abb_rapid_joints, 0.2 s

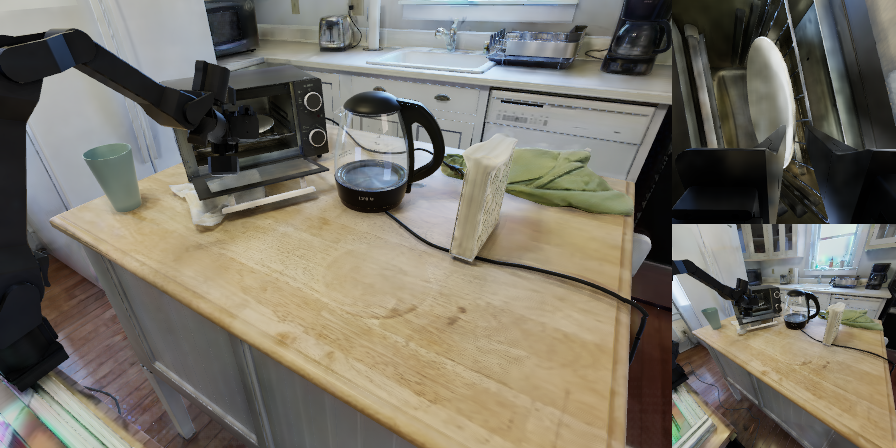R joints 5 114 73 9 -23 77, 537 113 106, 75 45 -49, -42 -25 -87, 17. Camera -66 -533 408, 71 44 -55, 50 -86 -3
MoveAbsJ [4.7,114.4,73.1,9.0,-22.7,76.8], vmax, fine, tool0;
g_MoveTo 17.0;

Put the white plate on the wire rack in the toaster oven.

MoveAbsJ [4.0,112.3,70.9,9.4,-23.4,76.3], vmax, fine, tool0;
g_MoveTo 16.8;
